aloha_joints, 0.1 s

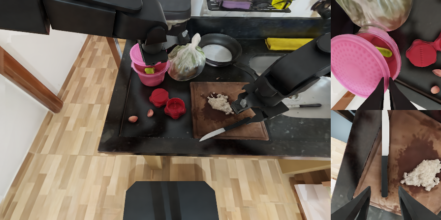R joints -76 54 98 -109 -54 52 55, 423 -210 88, -6 15 -99, 92 39 0, 43. L joints 92 -22 -112 93 72 4 -69, 601 71 136, 31 9 -95, -91 -27 -32, 8. Torso joints 14. Base. Camera 217 26 479, 50 1 -86, 0 -100 -1
[1.600, -0.380, -1.952, 1.626, 1.260, 0.076, -1.202, 0.08, -1.332, 0.943, 1.718, -1.906, -0.943, 0.913, 0.953, 0.43, 0.014, 0.000, 0.000, 0.000]

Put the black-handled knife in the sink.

[1.584, -0.376, -1.952, 1.645, 1.245, 0.111, -1.198, 0.00, -1.288, 0.943, 1.717, -1.906, -0.890, 0.891, 0.928, 0.44, 0.014, 0.000, 0.000, 0.000]
